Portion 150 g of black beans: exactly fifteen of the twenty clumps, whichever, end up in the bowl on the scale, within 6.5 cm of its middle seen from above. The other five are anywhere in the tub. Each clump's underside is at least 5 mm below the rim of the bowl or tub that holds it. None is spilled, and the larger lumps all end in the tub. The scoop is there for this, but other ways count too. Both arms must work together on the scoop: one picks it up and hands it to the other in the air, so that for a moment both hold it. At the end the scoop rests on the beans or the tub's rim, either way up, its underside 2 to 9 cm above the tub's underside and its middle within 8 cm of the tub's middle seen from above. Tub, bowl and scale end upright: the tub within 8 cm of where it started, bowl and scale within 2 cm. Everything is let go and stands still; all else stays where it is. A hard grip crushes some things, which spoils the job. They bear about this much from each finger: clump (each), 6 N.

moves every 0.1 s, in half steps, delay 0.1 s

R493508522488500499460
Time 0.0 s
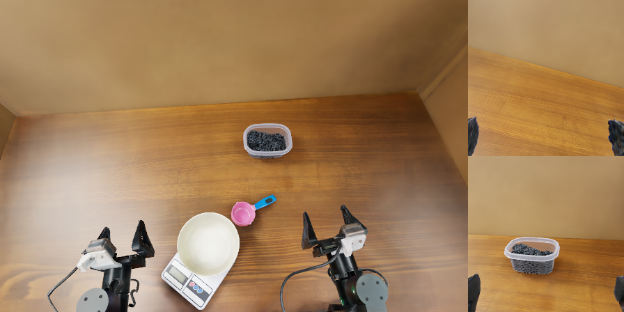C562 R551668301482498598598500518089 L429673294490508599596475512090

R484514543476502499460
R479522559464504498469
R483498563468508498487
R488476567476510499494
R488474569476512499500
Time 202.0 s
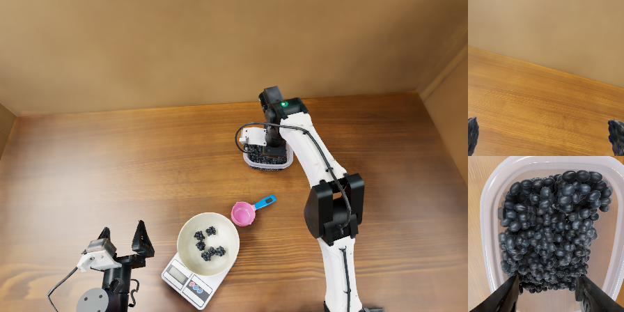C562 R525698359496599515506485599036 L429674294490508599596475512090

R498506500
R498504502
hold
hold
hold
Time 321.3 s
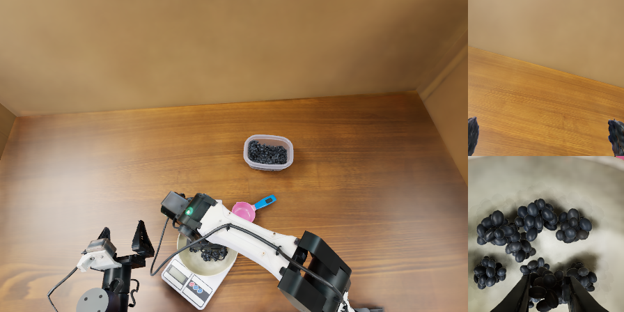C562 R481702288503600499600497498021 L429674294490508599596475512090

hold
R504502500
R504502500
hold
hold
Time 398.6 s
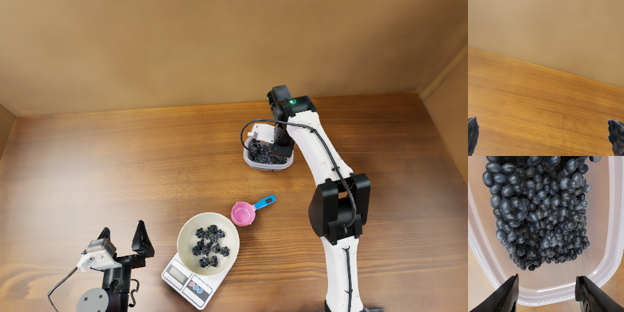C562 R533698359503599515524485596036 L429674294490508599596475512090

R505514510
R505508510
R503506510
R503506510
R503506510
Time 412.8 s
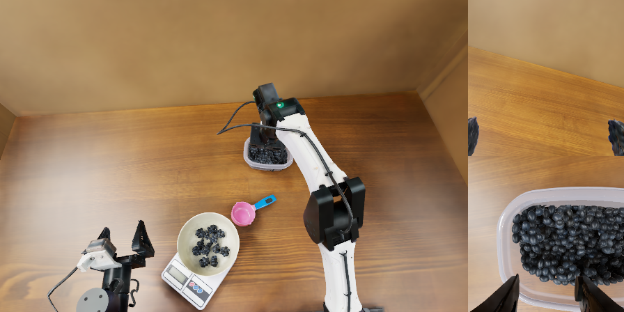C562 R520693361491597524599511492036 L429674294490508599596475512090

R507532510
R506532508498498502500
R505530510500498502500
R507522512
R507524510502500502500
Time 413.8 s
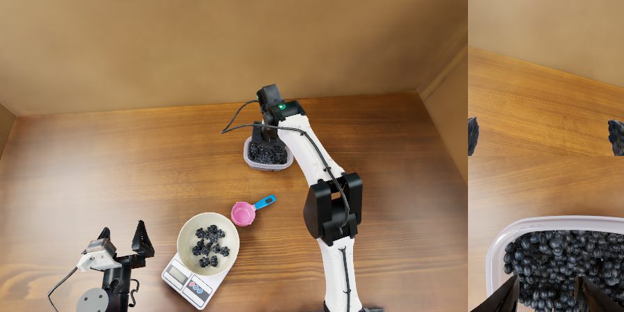C562 R520698367489596528599513493036 L429674294490508599596475512090

R508510498
R508510498
R506512496
R504508496
R500504496
hold
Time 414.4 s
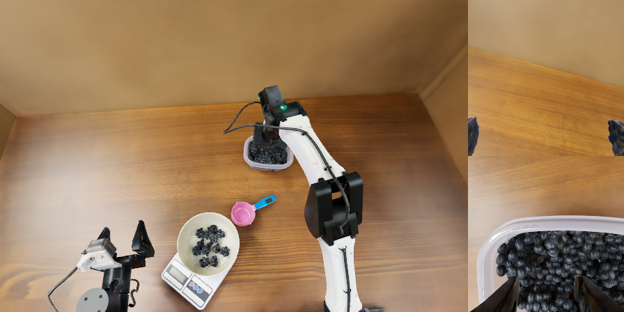C562 R521700367489596527599513493036 L429674294490508599596475512090

hold
hold
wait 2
R502510502500500500494
R504524504498500500494
R504534504
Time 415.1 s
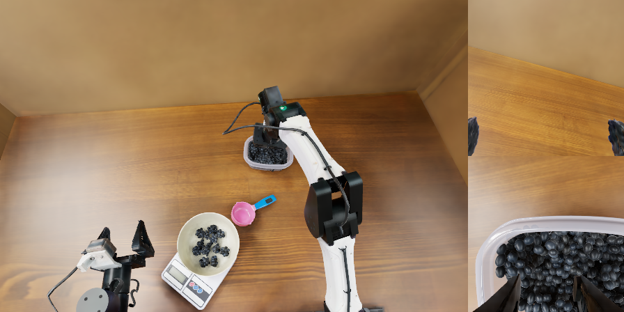C562 R521701367489596527599514493032 L429674294490508599596475512090

R502542506
R500548506
R498548506
R490542505
R484534503498498498500
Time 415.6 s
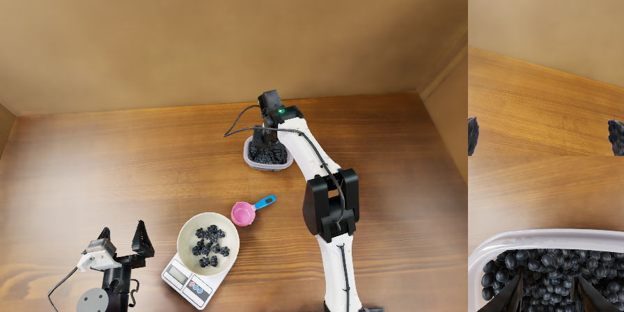C562 R521707368489596526599514493031 L429674294490508599596475512090

R480524503
R486520503
R486522505500498500500
R486520505
R486520503
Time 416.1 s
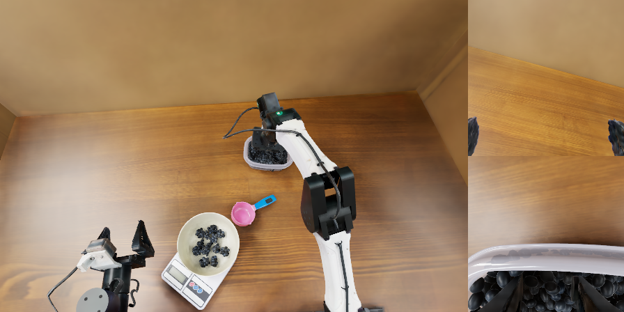C562 R521711370489596527599514493031 L429674294490508599596475512090

R486520503
R488518505
R487514509502498500500
R487506509
R488504507
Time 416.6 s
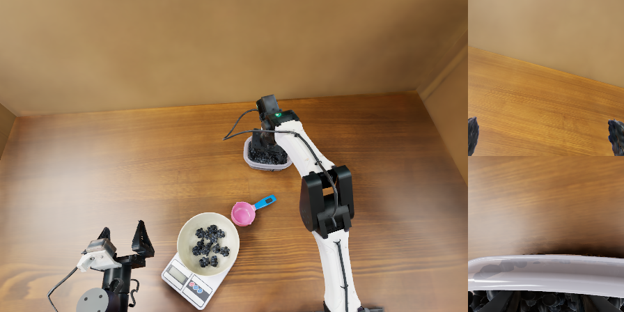C562 R521713370489596526599514493031 L429674294490508599596475512090

R490506501
R490506501
R490506501
R490506501
R490504501
R490502501
R492502502
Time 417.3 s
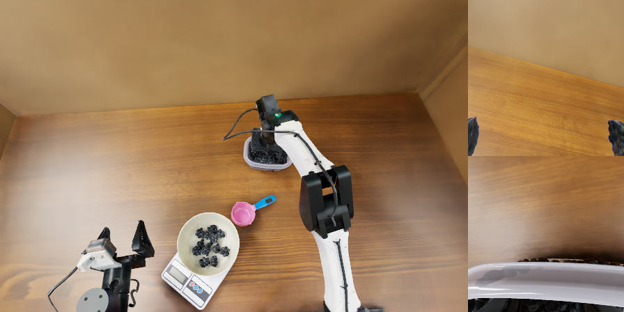C562 R520714371489596527599514493031 L429674294490508599596475512090

R494502500
R496502498
R496502498
R498502498500500500489
R498502498500500500489
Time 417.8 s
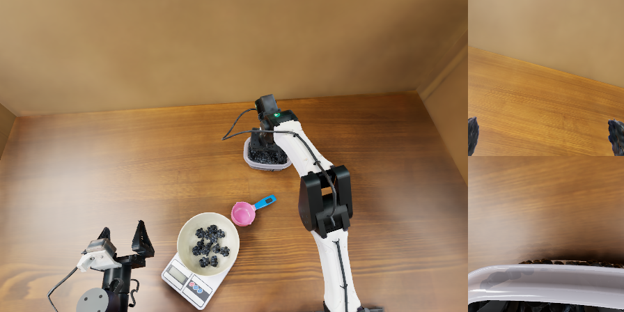C562 R520714371489596527599514493028 L429674294490508599596475512090

R500502498500500500494
R504502500
R504500500
R504500500
R504500500
R504500500
R504500498
R504500498
R504500498
R504500498
R504500498
R504500498
R504492500
R504484502502502500500
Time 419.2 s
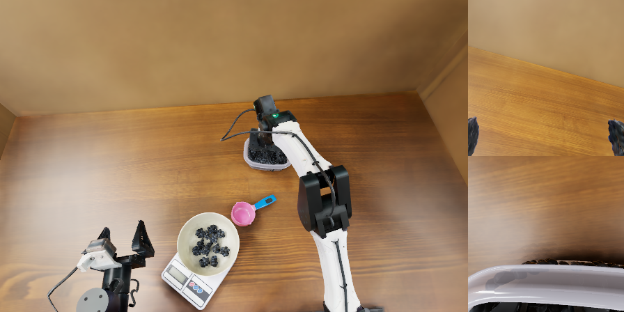C562 R519714371488595527599514494020 L429674294490508599596475512090

R502472504504502502500
R502460504506502502500
R499444510512502505500
R497428518518502505500
R495406522520502507500
R493386526522502507500
R489376509518500505500
R486370493514500503500
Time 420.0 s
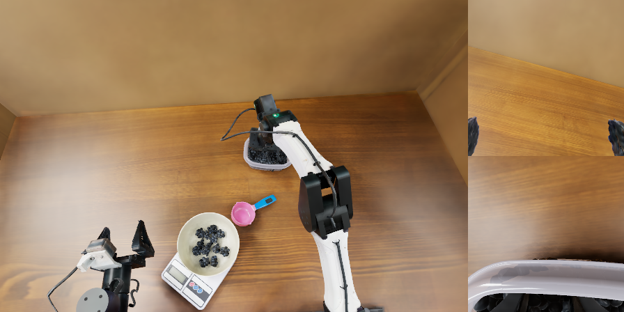C562 R519711371488595528599514494020 L429674294490508599596475512090

R483376477508500500500
R478386471508500500500
R479402485510502501500
R487416485508504498500
R497426484506504496500
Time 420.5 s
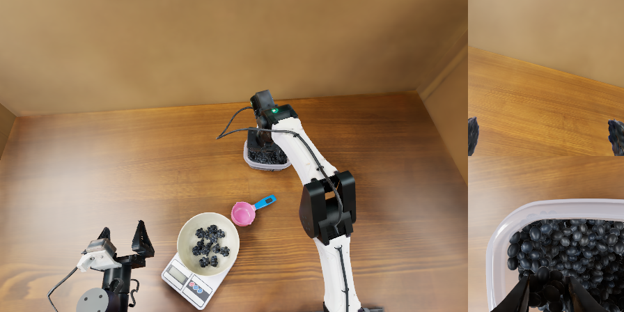C562 R517703363489597521599512495020 L429674294490508599596475512090

R499428488508504496500
R498424492510504499500
R496424492510504499500
R498428492508504498500
R496432494510504499500
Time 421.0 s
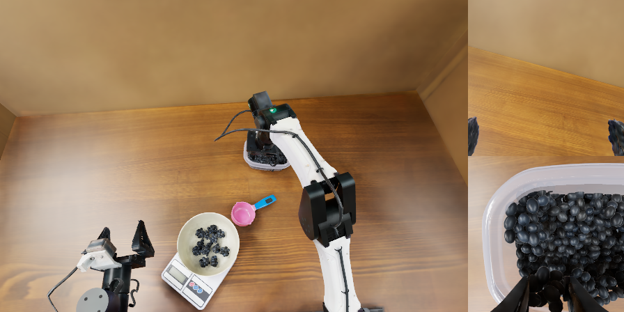C562 R517702358492598516599509495020 L429674294490508599596475512090

R496430498510504499500
R496430498512504499500
R496430504514504501500
R495430510516504501500
R497432510516504501500
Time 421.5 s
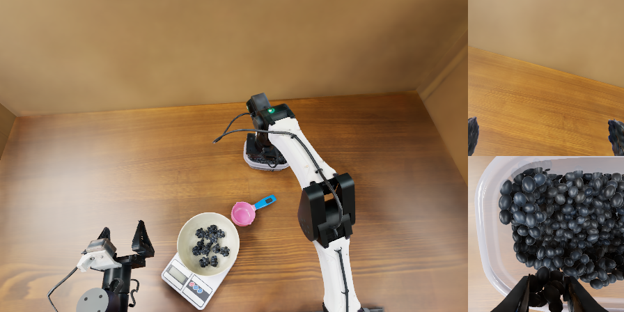C562 R517702355494599513600507494020 L429674294490508599596475512090

R497434512516502501500
R497434510516502501500
R497436510514502501500
R495442510514502503500
R497460510510502503500
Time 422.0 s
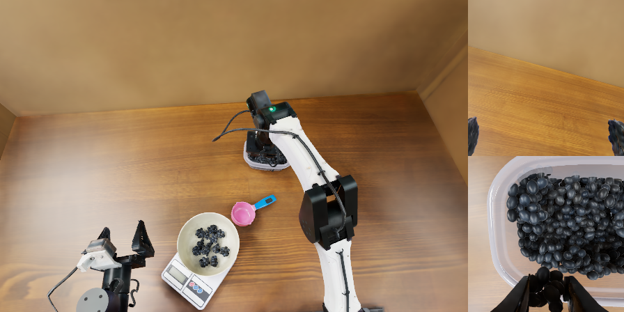C562 R517697356493598516600508494020 L429674294490508599596475512090

R500484504
hold
R500508500
R500510500
R500510500
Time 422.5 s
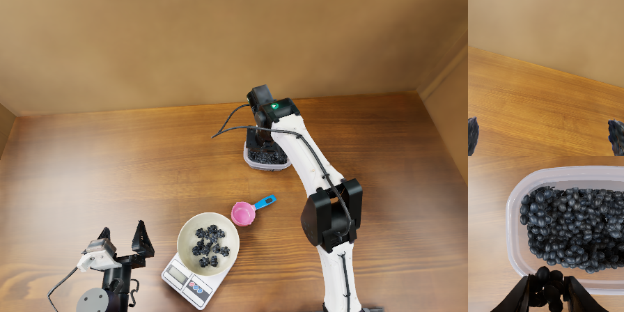C562 R517692357493598521599509494020 L429674294490508599596475512090

R500510500
R500510500
R500510500
R500510500
R500510500
R500510500
R500510498
R500510498
R500510498
R500508498
R500504498
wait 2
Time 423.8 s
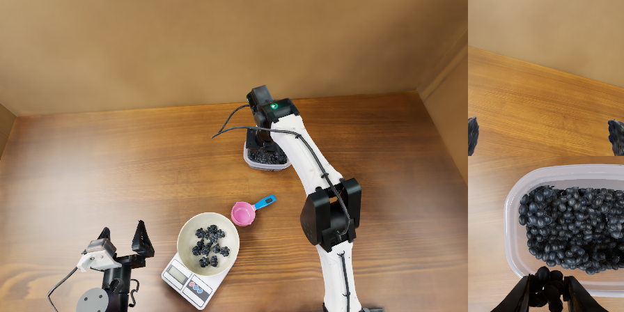C562 R517693357493598520599508494020 L429674294490508599596475512090

R489496477
R480492455496498498500
R471486434494498498500
R465462434500498500500
R469444436504500500500
R473444436506500500500
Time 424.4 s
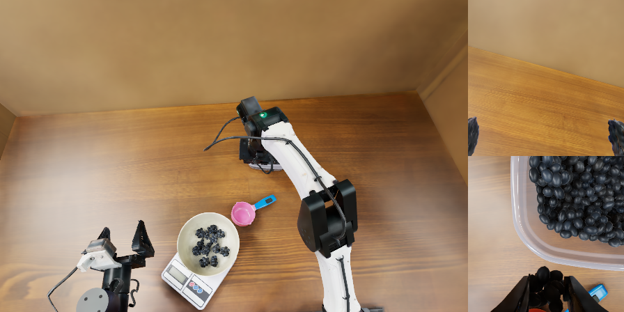C562 R511696347495599513600506496020 L429674294490508599596475512090

R475454435504500498500
R476462433500500498500
R478464433
R478466433500502498500
R480464431500502498500
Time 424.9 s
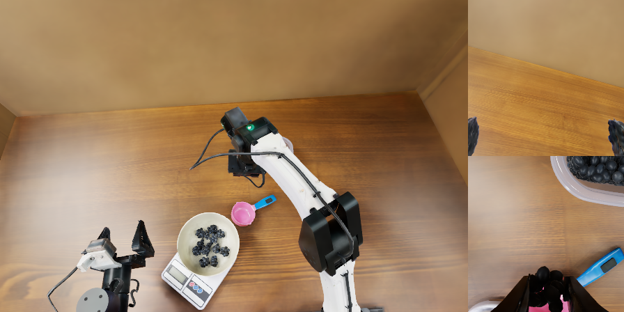C562 R504691335495599511600505499020 L429674294490508599596475512090

R478466431500502498500
R478468431500502498500
R480470431500502498500
R480474431500502498500
R482476429500502498500
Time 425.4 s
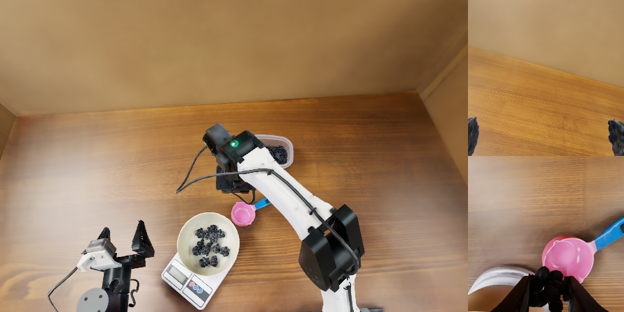C562 R497689321497600507600503501020 L429674294490508599596475512090

R480478429500502498500
R482478429500502498500
R482480431500504500500
R482480431498504500500
R482482431498504500500
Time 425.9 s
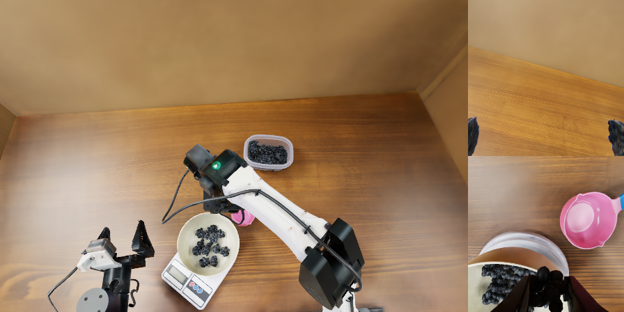C562 R490688307499600504600501503020 L429674294490508599596475512090

R480482429498502500500
R484486425496502498500
R486488423494502498500
R492504427494504496500
R498516430494504496500
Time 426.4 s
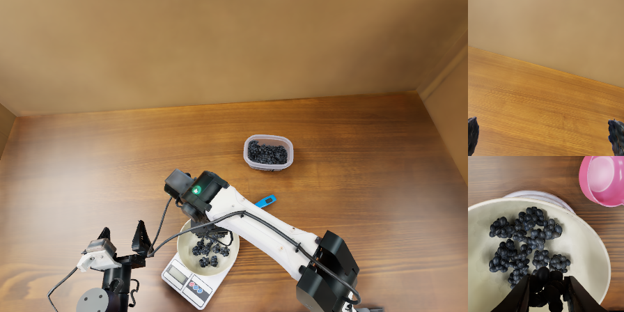C562 R485689293504600500600496506020 L429674294490508599596475512090

R501528444496504498500
R500530458
R499524472500506504500
R497516480502504506500
R493510486503504510500
